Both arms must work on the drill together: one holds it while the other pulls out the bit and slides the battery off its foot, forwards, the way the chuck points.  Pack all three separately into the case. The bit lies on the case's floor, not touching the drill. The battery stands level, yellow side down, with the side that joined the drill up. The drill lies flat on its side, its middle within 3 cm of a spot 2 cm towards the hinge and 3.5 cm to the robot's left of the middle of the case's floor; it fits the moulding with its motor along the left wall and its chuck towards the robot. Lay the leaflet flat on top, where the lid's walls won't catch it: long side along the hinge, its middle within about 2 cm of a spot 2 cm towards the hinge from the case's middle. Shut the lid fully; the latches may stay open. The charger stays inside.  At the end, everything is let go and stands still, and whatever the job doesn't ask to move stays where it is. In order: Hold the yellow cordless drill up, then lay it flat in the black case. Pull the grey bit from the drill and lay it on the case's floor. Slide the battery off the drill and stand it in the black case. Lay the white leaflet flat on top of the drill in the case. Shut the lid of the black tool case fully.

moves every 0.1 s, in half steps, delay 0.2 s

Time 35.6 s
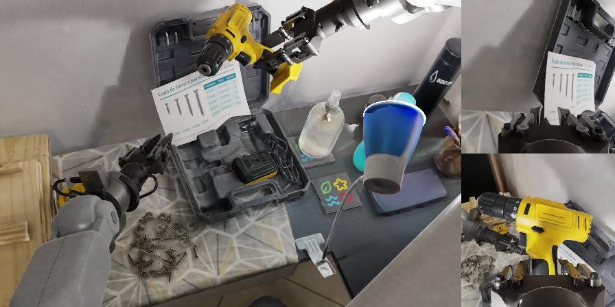C554 R529656415429570502506503600043e665582377 L491710410534529590586451483030e465642268

L504510519500500500494
L499506509499498502484
L498502503499498502487
L506494495500500500487
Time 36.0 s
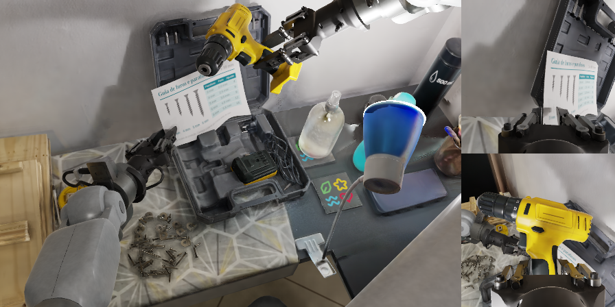C554 R529656415429570502506503600043e665582377 L493711415534529590586451483023e468642273

L507492490500500500493
L515482481500500500493
L522476471500500500493
L532466464
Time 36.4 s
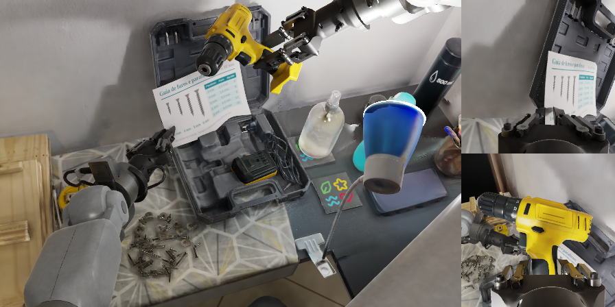C554 R529656415429570502506503600043e665582377 L494709415533529590586451484014e467642272

L537462460498502499494
L538454455498502499489
L534448453501502498490
L524444451501502498492e481494436
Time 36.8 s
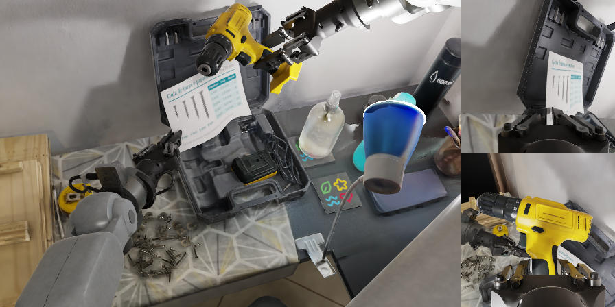C554 R529656415429570502506503600043e665582377 L499703408533529590586452484009e462641263

L512444447501500498494e482490434
L504460466501500498495
L490468464
L478468454
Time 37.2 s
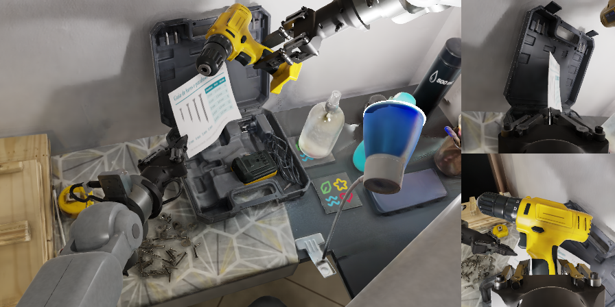C554 R529656415429570502506503600043e665582377 L502694398534529590586452483003e458639251

L470470455
L474474456
L470474451
L460480449498500499499
